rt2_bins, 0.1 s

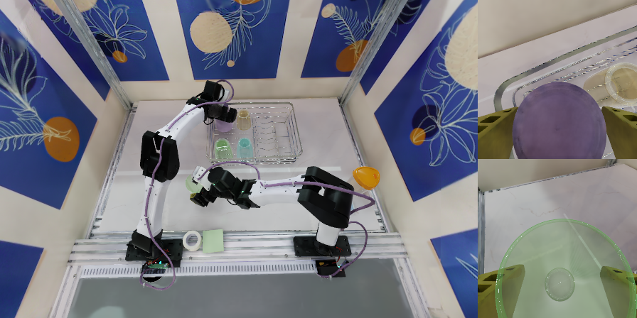R 212 146 106, 36 76 -53, 91 -42 1, 79. L 567 58 125, 60 -27 -76, -39 -92 1, 89. Camera -118 -7 854, 51 0 -86, -2 -100 -1

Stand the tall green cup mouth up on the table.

0 128 128 128 128 128 128 1 128 128 128 128 128 128 129
